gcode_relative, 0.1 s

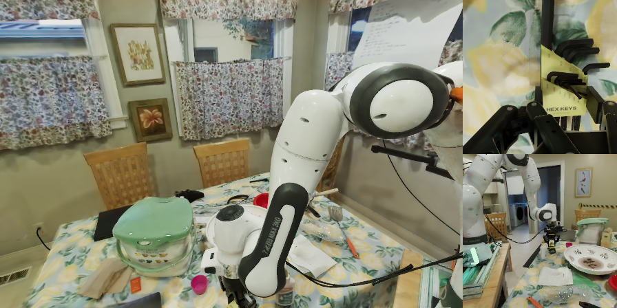R 482 223 37, 1 0 -100, -99 16 -1, 49. Camera 161 560 711, 63 -69 -36, -76 -65 -6

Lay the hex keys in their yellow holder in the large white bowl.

G91 G1 X7.5 Y-9.8 Z16.6 A0.1 B-0.1 C-1.4 S8.8
